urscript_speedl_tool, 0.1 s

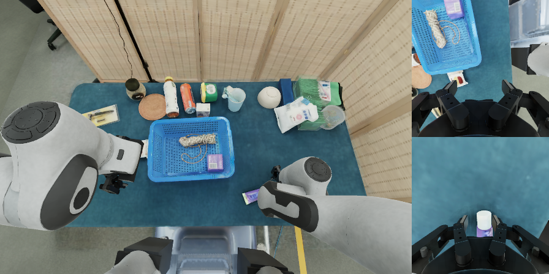R 289 829 99, 0 100 -1, 27 -1 -96, 48. L -233 549 113, -1 100 1, -14 1 -99, 85. Camera 858, -1 93 36, 100 1 0

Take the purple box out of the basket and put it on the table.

speedl(in_tool([0.000, 0.000, 0.000, 0.00, 0.00, 0.00]), a=5) # right
rq_move(110) # right
speedl(in_tool([0.000, 0.000, 0.000, 0.00, 0.00, 0.00]), a=5) # left
rq_move(0) # left
